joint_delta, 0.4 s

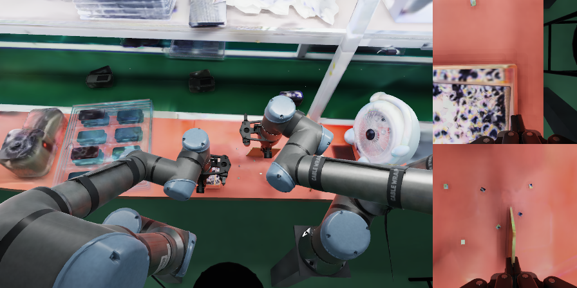R joints -34 -75 -140 -48 80 -36, 339 -123 102, 20 1 -98, 98 2 20, 3. L joints -107 -74 -151 -44 90 74, 217 101 37, 2 0 -100, -100 2 -2, 2. Camera -196 24 954, 54 3 -84, 3 -100 -2

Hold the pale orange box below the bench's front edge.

R500500500500500500497 L436555468542532428500
